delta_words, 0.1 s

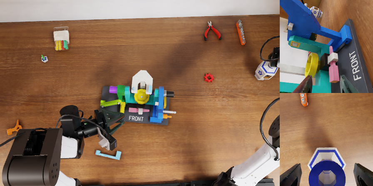R 523 758 435, 4 86 50, 100 0 -9, 63. L -61 822 220, 92 20 35, -4 90 -42, 34. Camera 906, 1 93 36, 100 -1 0

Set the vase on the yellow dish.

R left 1 down 3 near 2 tipaway 0 open 1 L tipaway 0 open 1
